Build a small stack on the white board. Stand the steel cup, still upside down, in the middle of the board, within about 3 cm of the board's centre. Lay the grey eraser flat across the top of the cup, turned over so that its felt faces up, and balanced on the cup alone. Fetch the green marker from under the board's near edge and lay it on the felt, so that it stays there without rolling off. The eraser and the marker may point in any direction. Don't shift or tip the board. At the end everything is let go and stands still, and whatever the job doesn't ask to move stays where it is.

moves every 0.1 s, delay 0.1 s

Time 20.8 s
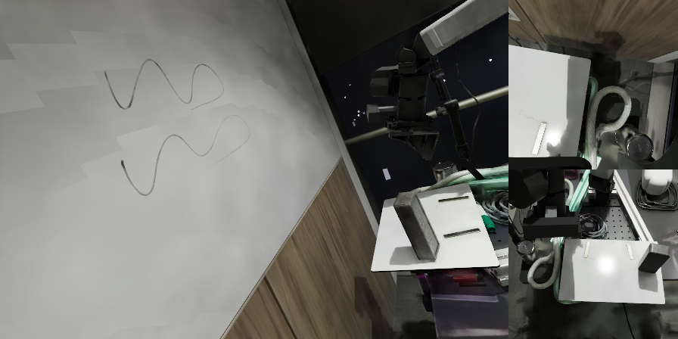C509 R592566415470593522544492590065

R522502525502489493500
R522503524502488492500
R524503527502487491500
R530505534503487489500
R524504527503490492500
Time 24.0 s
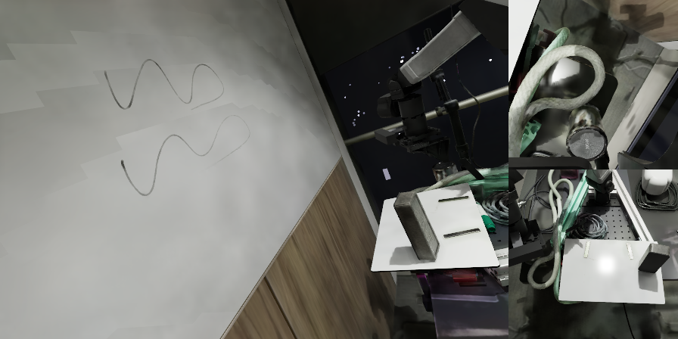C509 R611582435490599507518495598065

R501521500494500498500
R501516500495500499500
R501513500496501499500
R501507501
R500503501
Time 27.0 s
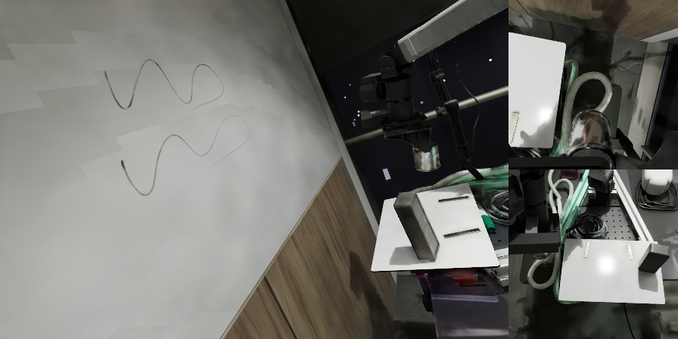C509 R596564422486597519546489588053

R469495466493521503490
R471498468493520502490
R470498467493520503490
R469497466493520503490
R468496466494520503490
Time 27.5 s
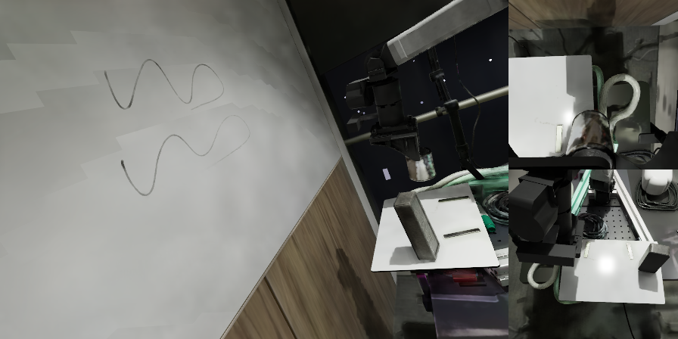C509 R584563410487598514564497577053

R467497464494519504490
R467498462494519504490
R468499461494519505490
R476498471496515504490
R478503473496513502490
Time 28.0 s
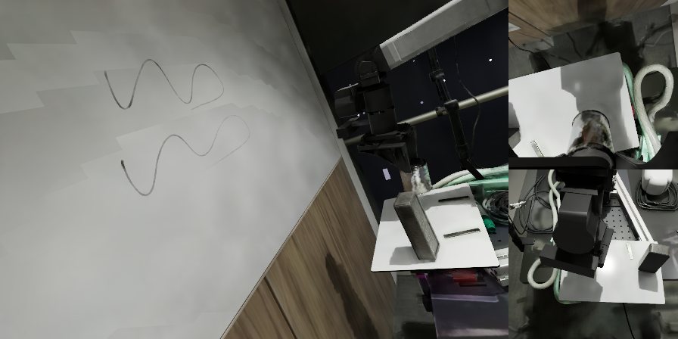C509 R572563397486598511578504563053

R480507475495511501490
R480510475495510500490
R482511476495508500490
R486509481496507500490
R490511486497505499490
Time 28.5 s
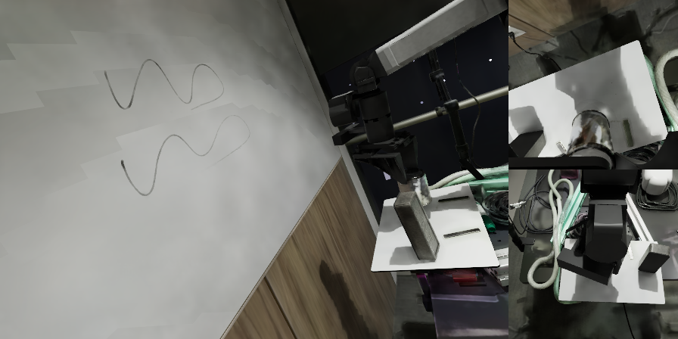C509 R566565390486599509584507553053

R493513489497503498490
R495515491496502497490
R495514492497501497490
R495514493497501498490
R495513492497500498490
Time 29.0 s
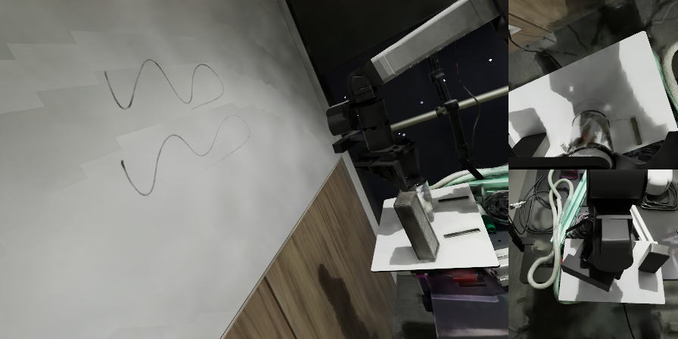C509 R564569388490599506587505550053

R496512492
R495509493
R495506493
R494504494
R494504494
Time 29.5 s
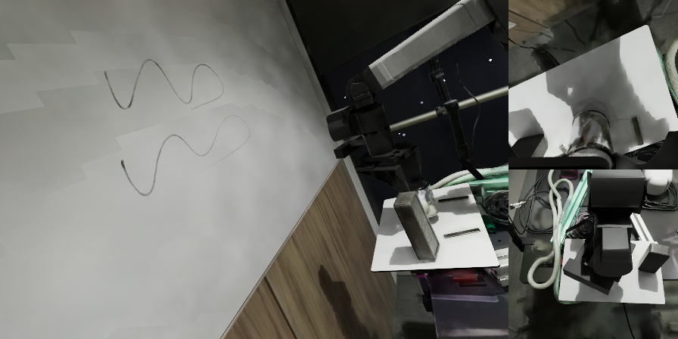C509 R565571387493600505587504549053

R494504494
R495504495
R497503497
R498502500
hold
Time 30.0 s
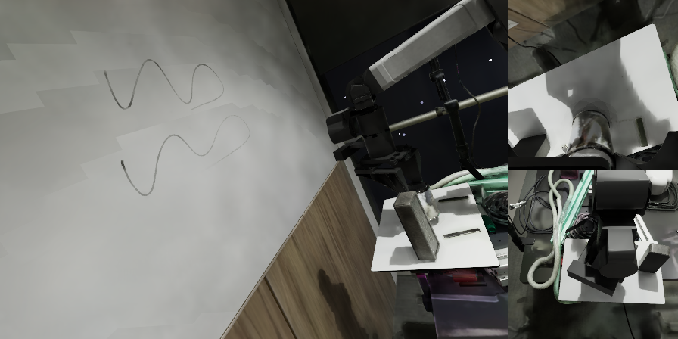C509 R564572386492600505587504550053

hold
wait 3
R501503499499501498490
R501507499498501497490
R501510498498500496490
R501511498497500496490
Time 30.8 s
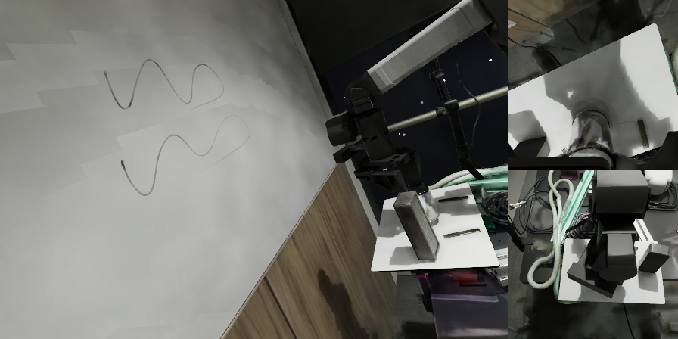C509 R563574386494600504587504549053

R502509498498500497490
R501509498498500497490
R501505498
R500503499
R500502499
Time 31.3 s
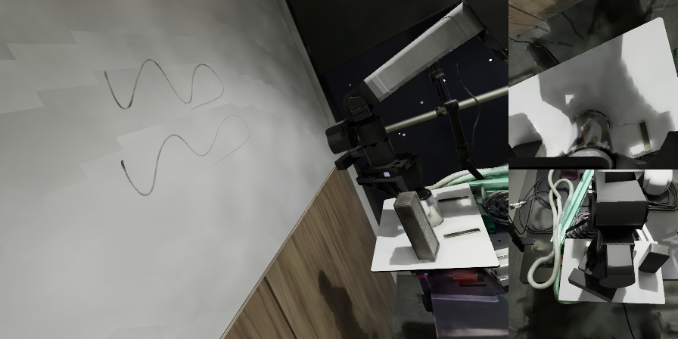C509 R564576386497600502587502549053

R500502499
R500502499
R500502499
R500502499
R500502499
R500502499499500499518
R500502499499500499518
R500502499499500499515
R500498499
R500495499
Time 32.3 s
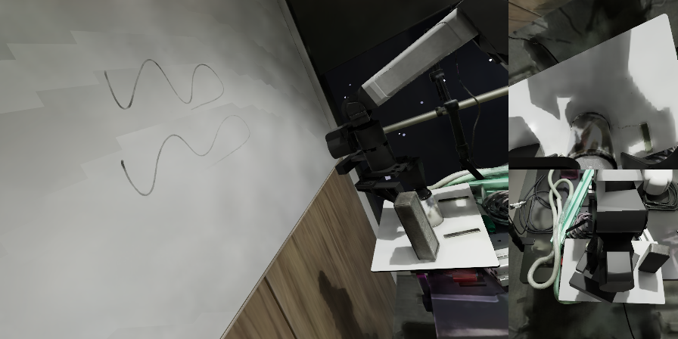C509 R564578386499600500587500549071

R500494499
R500495499
R500495500
R500484500503500505505
R501474500505500509505
R501456500509500515500
R501443500511500519500
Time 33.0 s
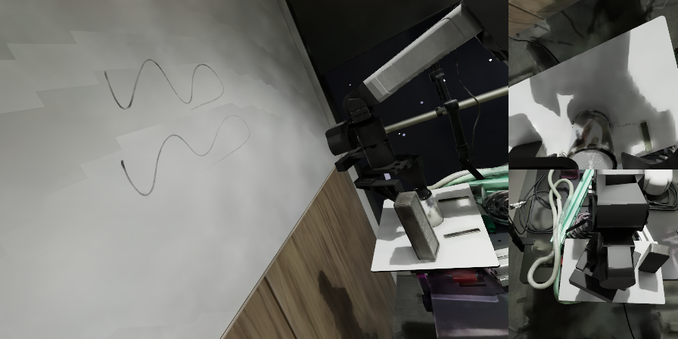C509 R563575386495600502587503549073

R501438500513500521500
R500438500513500521500
R492444488509496517500
R484450476506492514500
R479470464501489506500
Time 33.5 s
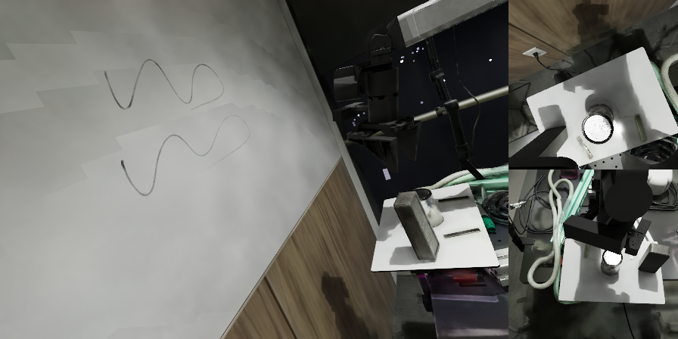C509 R563555385472595516585516551073

R481487459496489499500
R485498461494490495500
R486509468493492491500
R488515474493494489500
R491515479494495490500
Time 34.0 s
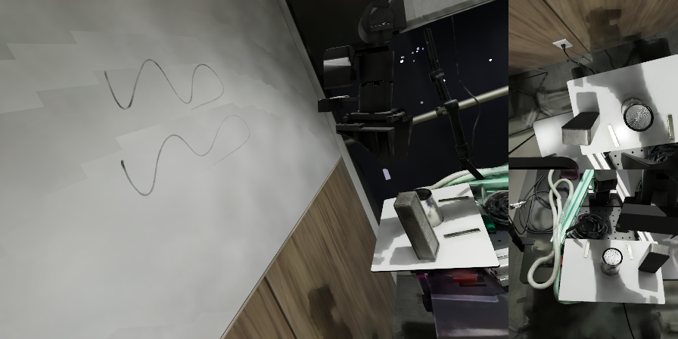C509 R553546370463592510573522565073

R493512483495496492500
R495508487496497493500
R496509492497498494500
R498510496498499494500
R500513498498500493500
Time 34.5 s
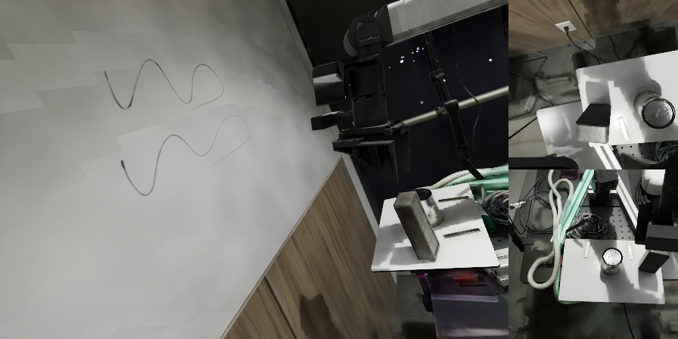C509 R549550363471596503571520568073

R500514499498500493500
R499514499498500493500
R498514499498500493500
R499511499499500494500
R499508499499499496500
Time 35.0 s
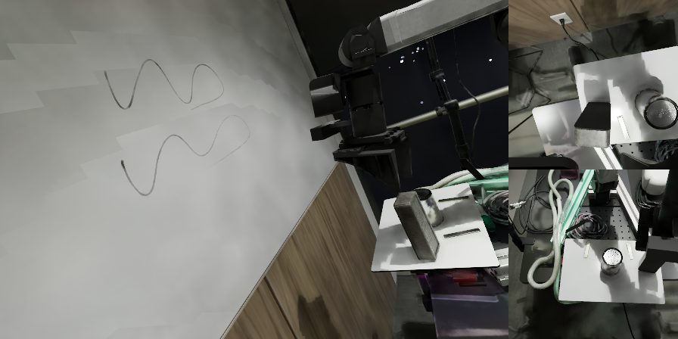C509 R549554363476597501571517568073

R500505500
R500503501
R500503501
R500503501
R500503501
R500503501
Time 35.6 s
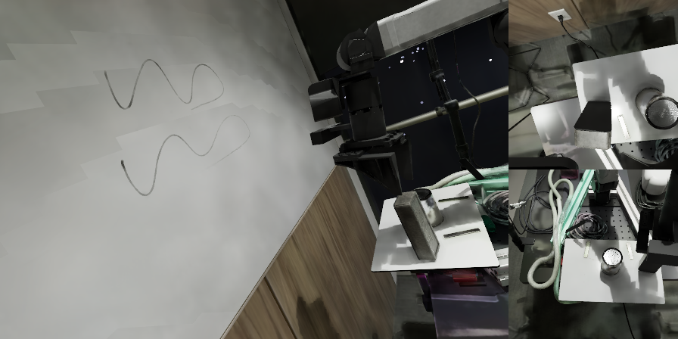C509 R549555362478597500571516568073

hold
hold
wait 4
R500511502499500496500
R499522502498500492500
R499533502497500488500
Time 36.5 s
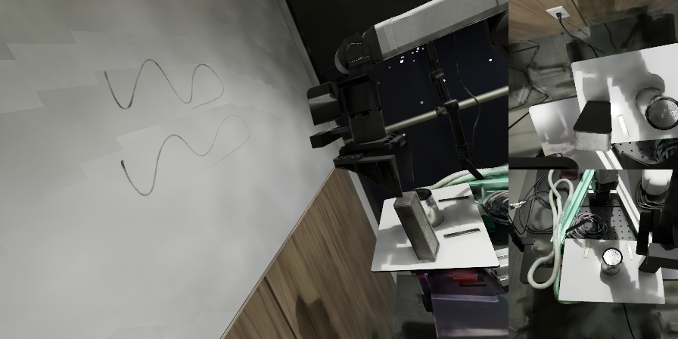C509 R548556362480598500572515568073

R500540502497500486500
R502538502497501487500
R504536501497501487500
R504530501498500490500
R504526501498500491500
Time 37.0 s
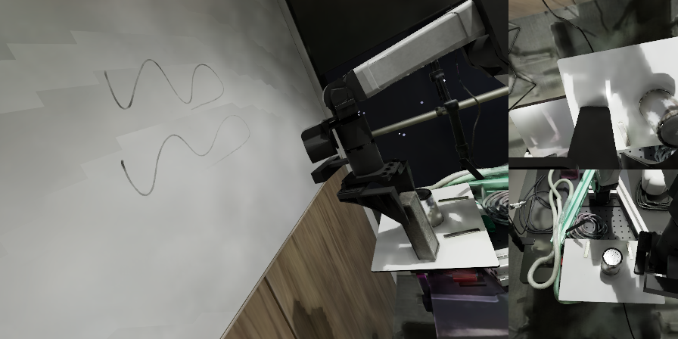C509 R547569363496600495573506568073

R505517501499500494500
R504511501499500496500
R504507501
R504506501
R504506500
R504506501
R504506500
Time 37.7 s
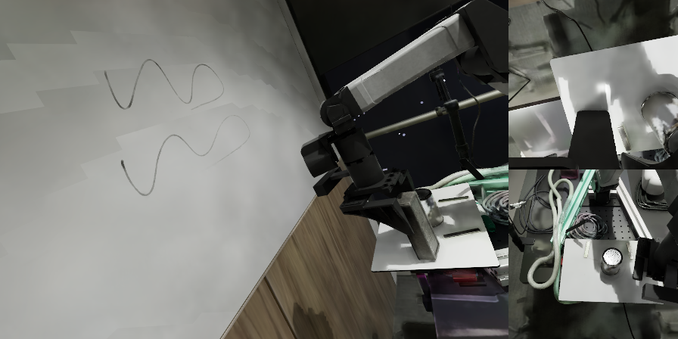C509 R548573362501600494573503568073

R503504501
R501502501500501500460
R499501501501501501460
R499500501501501501470
R498500502501501501484
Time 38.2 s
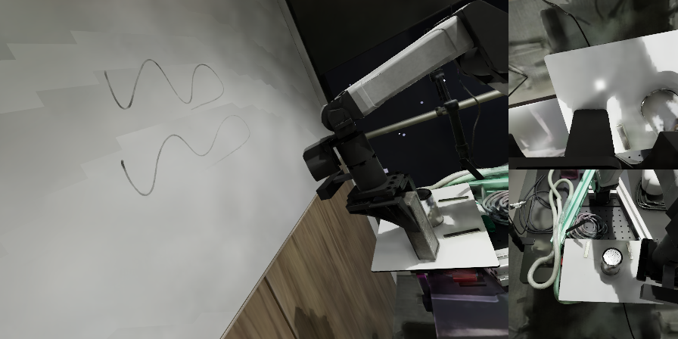C509 R549575362504600493573502568047

R498500502501501501485
R498500502501501501485
R497489504504502506490
R495478505507502511490
R492472509512505516490
R489467511517507520490
R490467513522509521490
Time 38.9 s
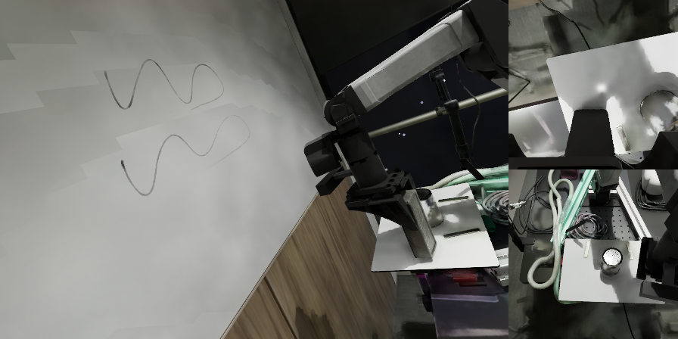C509 R548573363498600497574503567046

R491471514524510521490
R491475511525510519490
R490476511526510519490
R489473513526511520490
R490471514526512521490
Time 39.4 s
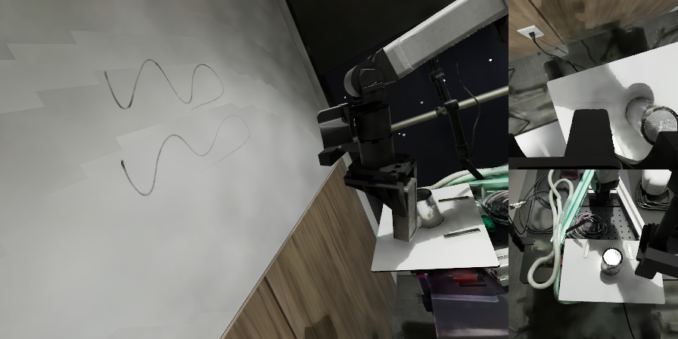C509 R548567366482596523580501560046

R492468515526513521490
R494467514526513521490
R496466511526512522490
R499465509526512522490
R499464507526511523490
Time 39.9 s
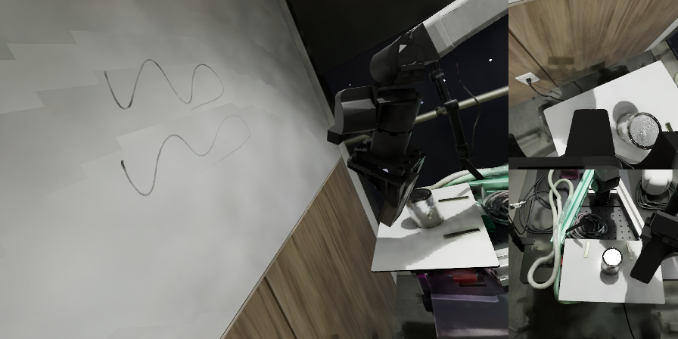C509 R548562369471581551586499551046

R498462506525510524490
R496462505524509525490
R494461504524509527490
R493461505523508528490
R494461505521507530490
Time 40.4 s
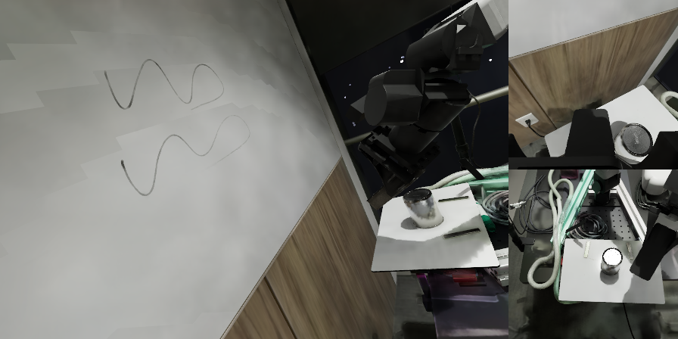C509 R548557369462559572589501546046

R495459507519507531490
R495456508518506532490
R496451509517505533490
R498449510516505533490
R505444512513505534490
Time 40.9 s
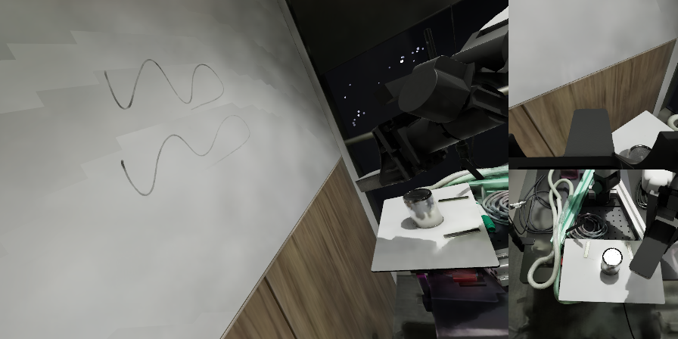C509 R548552372453526584588517544046

R509439513511505535490
R519455514509505529490
R527473516507505522490
R528486514506505514490
R524499513504505506490
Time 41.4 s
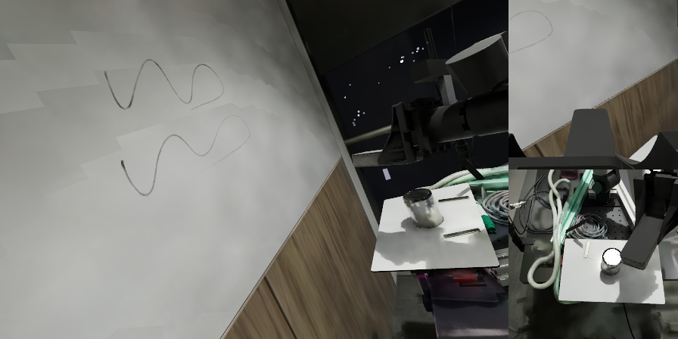C509 R553545377451501587582533546046

R520508511503505501490
R520519511503505496490
R516514509502505497490
R514514508502505495490
R510512508502505496490
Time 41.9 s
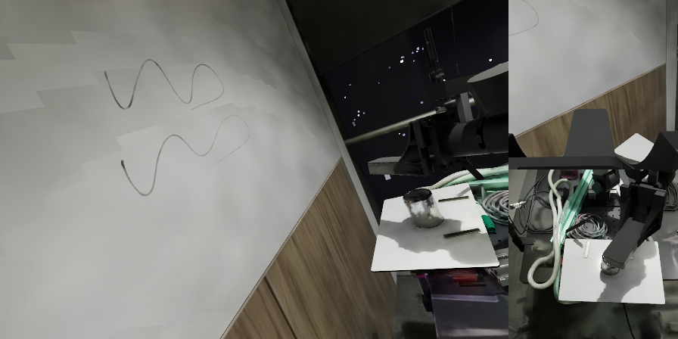C509 R560554380454500589586526545046

R510516508502505494490
R509517508502504493490
R508513506502504494490
R506507504501503497490
R504505503501503497490
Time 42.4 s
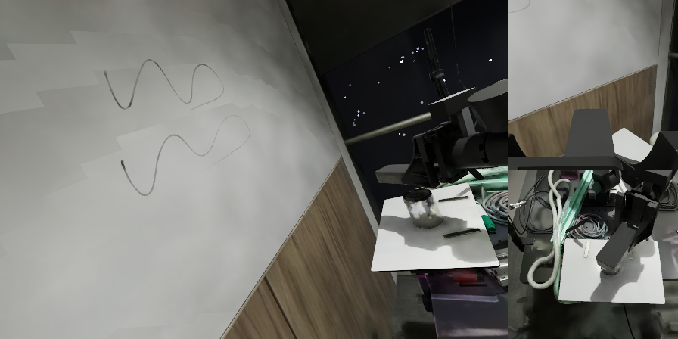C509 R563562383457502590589517542046

R503503504501503498490
R503505504501503497490
R503505504501503497490
R503505504501503497490
R503504503501503497490
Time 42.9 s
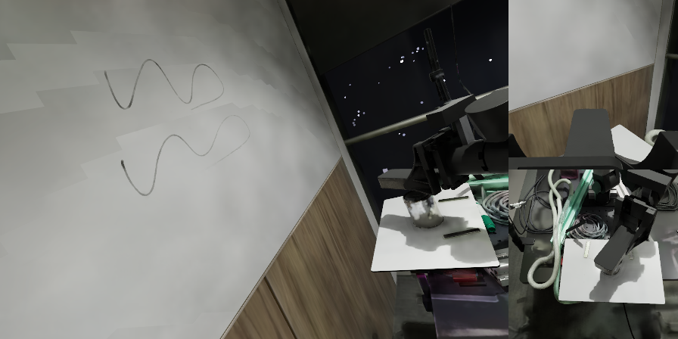C509 R563565384458504591590512541046

R503501502501503498490
R503498502
R503497502
R503497502
R503497501
R502497501
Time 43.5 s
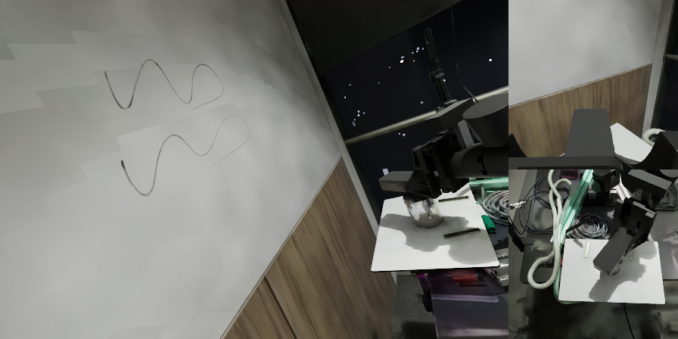C509 R563566384459504591591510540046

R501497501
R500497500
R499497500
R499497500
R498498499
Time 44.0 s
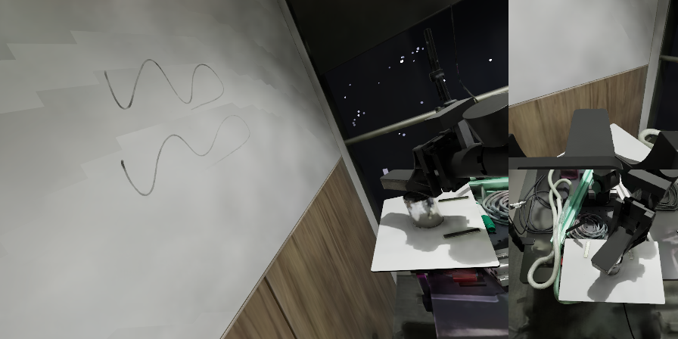C509 R564566385461504592592509539046

R498498499
R498498499
R498498499
R498498499
R498498499
R499498499
R499498500
R499498500
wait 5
R500504499500499499490
R500508499500499497490
R500512499501499496490
R501516499501500495490
R502517498501500494490
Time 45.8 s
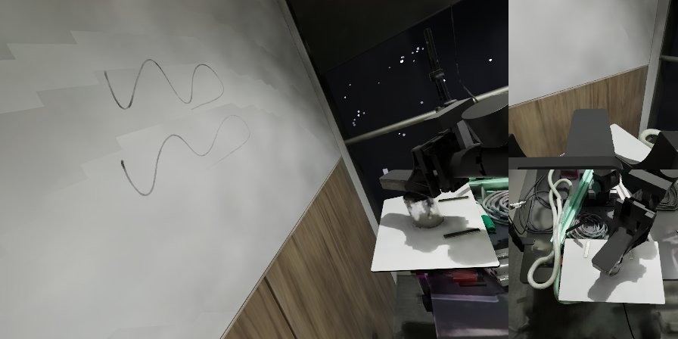C509 R564567385461504592592508539046

R504517498501500494490
R505514499501500495490
R505512499500499496490
R505510498500499497490
R505510498500499497490
